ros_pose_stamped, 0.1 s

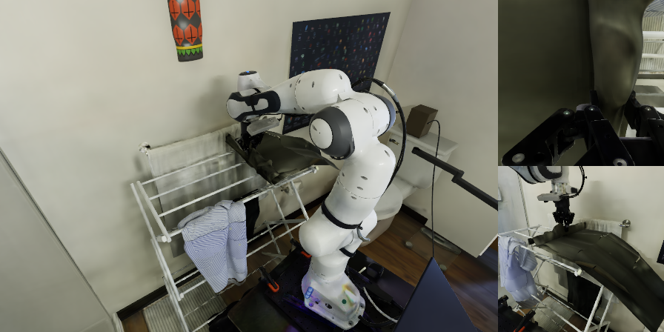R 496 -133 324, -2 -3 -100, 18 98 -3, 26. Camera -177 556 964, 56 -57 -60, -71 -70 0
pose: {position: {x: 0.4960, y: -0.1332, z: 0.3241}, orientation: {x: -0.089, y: -0.996, z: 0.013, w: 0.007}}
gripper: {position: 0.0260}

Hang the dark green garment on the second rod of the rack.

pose: {position: {x: 0.4935, y: -0.1222, z: 0.3080}, orientation: {x: -0.094, y: -0.996, z: -0.001, w: 0.000}}
gripper: {position: 0.0000}
